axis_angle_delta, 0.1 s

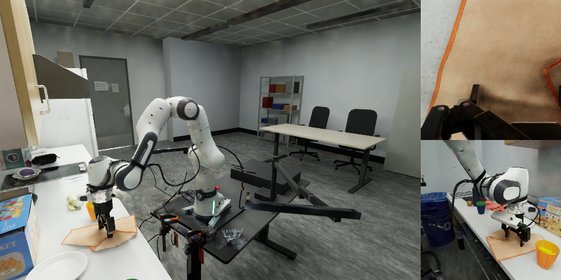R 538 -108 2, 2 -2 -100, 3 100 -1, 88. Camera 856 776 622, -74 -64 -23, -65 76 0

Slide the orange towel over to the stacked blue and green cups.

position: -0.6 2.6 -1.3; rotation: 0.57 0.51 -0.64 2.1; gripper: 8.7
